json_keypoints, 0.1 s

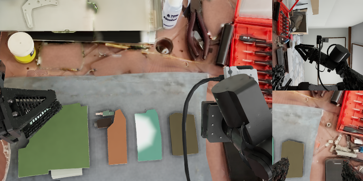R 314 -168 133, 49 -1 -87, 3 -100 3, 66. L 306 146 216, 37 -93 1, -4 -1 100, 71. Camera 129 60 872, 29 -8 -95, -2 -100 8
{"right": {"points": [255.0, -167.3, 237.2, 312.7, -125.2, 131.5, 315.3, -211.5, 133.8]}, "left": {"points": [261.8, 257.7, 215.4, 304.3, 145.8, 261.7, 308.3, 146.7, 170.8]}}

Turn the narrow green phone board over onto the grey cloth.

{"right": {"points": [249.1, -181.2, 249.9, 304.4, -136.0, 144.3, 309.4, -222.2, 145.3]}, "left": {"points": [261.8, 257.7, 215.3, 304.4, 145.8, 262.1, 308.2, 146.6, 170.2]}}
